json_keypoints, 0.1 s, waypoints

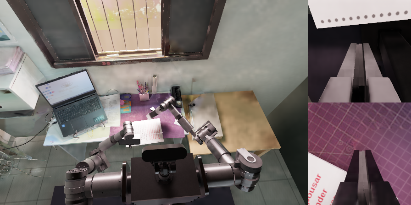R 583 11 41, 34 23 -91, 52 -85 -2, 0. L 326 199 38, -11 6 -99, -6 -100 -6, 0. Camera -159 38 1314, 56 -3 -83, -8 -100 -2
{"right": {"points": [542.3, -16.5, 150.3, 578.2, 19.4, 41.1, 588.6, 2.3, 40.8]}, "left": {"points": [338.7, 191.6, 157.5, 325.3, 189.3, 37.9, 326.5, 209.2, 39.0]}}

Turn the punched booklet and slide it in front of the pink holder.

{"right": {"points": [537.5, -16.4, 142.6, 573.2, 19.0, 33.1, 583.8, 2.0, 32.9]}, "left": {"points": [337.6, 191.8, 150.2, 324.4, 189.3, 30.6, 325.7, 209.6, 31.7]}}
